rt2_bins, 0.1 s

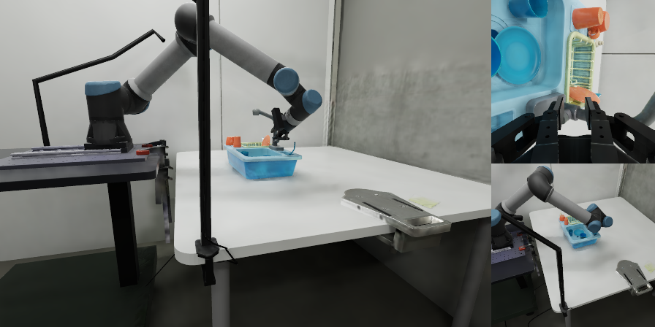R 692 -10 180, -12 86 -50, -7 50 87, 26. Camera 254 -1027 290, 27 94 -23, 96 -28 1

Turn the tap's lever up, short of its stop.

0 128 128 128 128 128 128 178
